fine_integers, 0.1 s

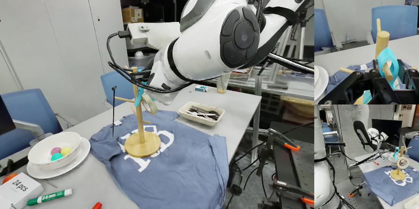R 633 94 327, 81 -46 -37, -49 -87 2, 33. Camera 344 491 470, 46 -77 -45, -87 -50 -4
63282,9433,32697,23060,-5926,15543,3336

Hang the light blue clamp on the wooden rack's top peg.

64276,9672,32128,23159,-5995,15577,21
